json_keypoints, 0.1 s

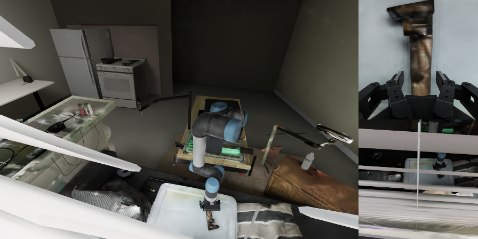R 464 17 -140, -7 1 -100, 26 -97 -3, 55. Camera 1152 -27 990, -82 -20 -53, -23 97 0
{"arm": {"points": [472.3, 15.0, -20.5, 454.8, 52.7, -139.1, 473.9, -19.4, -141.4]}}

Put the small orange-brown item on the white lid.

{"arm": {"points": [468.3, 6.3, 23.4, 452.8, 43.8, -95.6, 469.4, -29.0, -97.3]}}
